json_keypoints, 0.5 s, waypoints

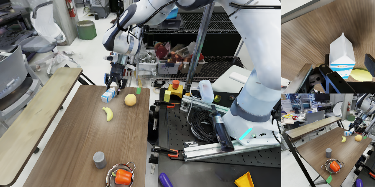R 615 -189 7, 17 54 -82, -94 34 3, 64. Camera 361 471 626, 10 -73 -67, -99 -13 0
{"arm": {"points": [594.4, -254.2, 106.1, 654.2, -203.2, 6.2, 575.2, -174.8, 8.7]}}

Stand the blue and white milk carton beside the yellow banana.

{"arm": {"points": [599.7, -251.8, 98.8, 663.3, -201.7, 0.8, 584.9, -172.1, 1.0]}}
